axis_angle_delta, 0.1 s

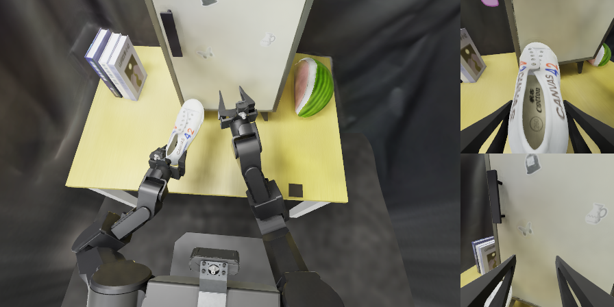R 644 4 432, 93 33 18, 34 -94 0, 56. L 534 188 233, 93 -19 -30, -21 -98 -1, 68. Base. Camera 237 -27 984, 37 3 -93, 8 -100 0

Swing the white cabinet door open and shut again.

right position: 0.1 2.2 0.8; rotation: 0.92 0.20 0.33 0.9; gripper: 5.5
left position: -0.4 1.5 0.6; rotation: -1.00 0.07 0.07 1.0; gripper: 2.8
base: 0.0 0.0 0.0
